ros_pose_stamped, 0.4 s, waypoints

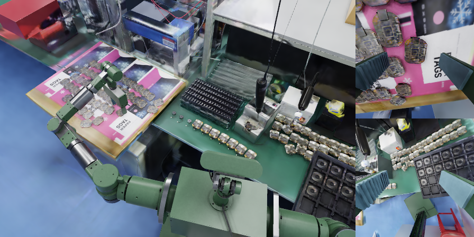R 261 -469 363, 52 0 -86, -51 -80 -31, 86. L 480 564 88, 0 -1 -100, -56 -83 1, 86. Camera -264 66 1119, 58 14 -80, 23 -97 0
right_pose: {position: {x: 0.2613, y: -0.4689, z: 0.3631}, orientation: {x: -0.914, y: 0.305, z: -0.254, w: 0.086}}
right_gripper: {position: 0.0857}
left_pose: {position: {x: 0.4799, y: 0.5643, z: 0.0878}, orientation: {x: 0.956, y: -0.293, z: 0.002, w: 0.003}}
left_gripper: {position: 0.0860}

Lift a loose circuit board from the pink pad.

right_pose: {position: {x: 0.2648, y: -0.4558, z: 0.3640}, orientation: {x: -0.908, y: 0.322, z: -0.256, w: 0.083}}
left_pose: {position: {x: 0.4801, y: 0.5642, z: 0.0814}, orientation: {x: 0.953, y: -0.302, z: 0.003, w: 0.003}}
left_gripper: {position: 0.0674}
